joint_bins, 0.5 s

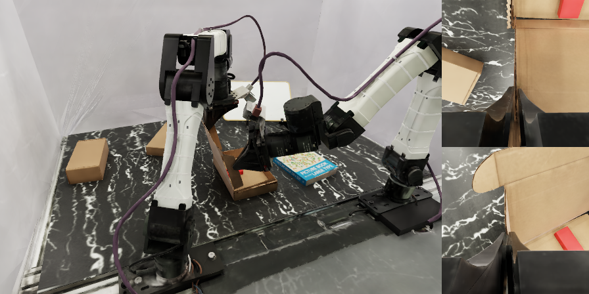R joints 76 89 38 32 18 -1, 157 98 131, 52 80 -31, 85 -51 13, 1. L joints -33 125 121 -84 3 58, 356 98 145, 1 -7 -100, -100 2 -1, 1. Camera -352 336 506, 80 -31 -51, -36 -93 0

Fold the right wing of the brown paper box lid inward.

82 135 142 110 15 110 0 128 123 121 133 128 136 0
